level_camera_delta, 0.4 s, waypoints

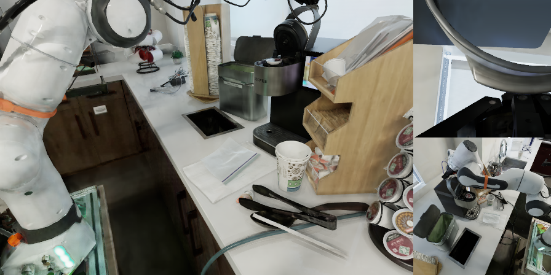R 348 50 878, 60 71 36, -53 2 84, 0. Camera 479, -4 49 87, 100 8 0

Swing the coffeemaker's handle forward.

R500498500501499502501
